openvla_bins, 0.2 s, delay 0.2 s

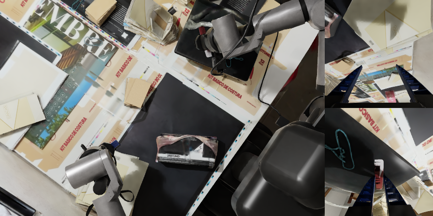R 163 -252 1272, -10 -13 99, -96 26 -7, 23. L -219 160 1170, -12 2 99, -79 60 -11, 102. Camera 1352, 1 -10 -100

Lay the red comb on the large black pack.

128 127 126 128 127 128 85 132 123 132 128 130 138 255
